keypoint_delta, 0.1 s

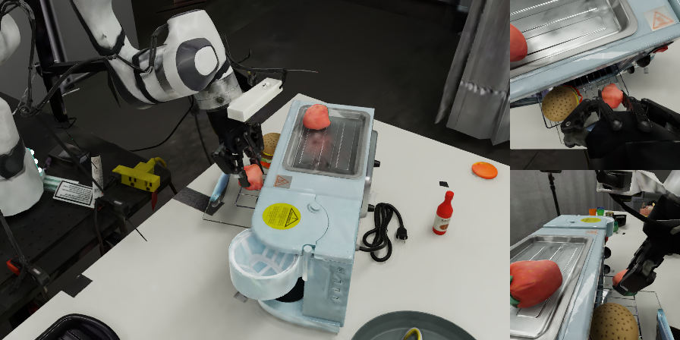R -12 730 877, 35 90 -25, -56 -2 -83, 44. Camera 860, 0 63 78, 100 1 0

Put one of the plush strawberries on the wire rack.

R515507503483498469528500534
